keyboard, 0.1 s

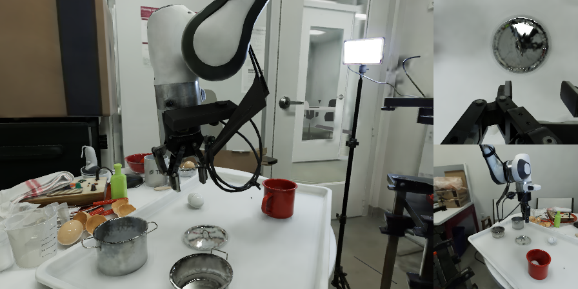R -56 196 541, 11 99 7, -85 13 -51, 59. Camera 323, 0 20 98, 100 -1 0

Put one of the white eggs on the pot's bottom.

> f3 w15 q1 j1 x1
